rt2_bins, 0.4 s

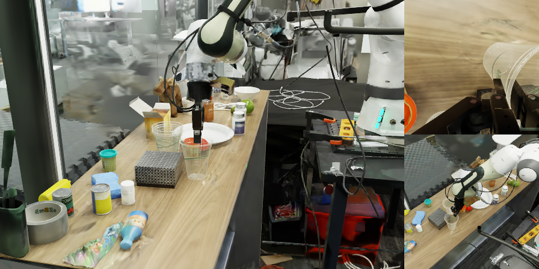R 543 290 98, -6 40 -91, -14 90 40, 6. Camera 275 1392 533, 21 -91 -35, -97 -23 0

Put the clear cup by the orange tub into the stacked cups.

0 128 128 128 128 128 128 236
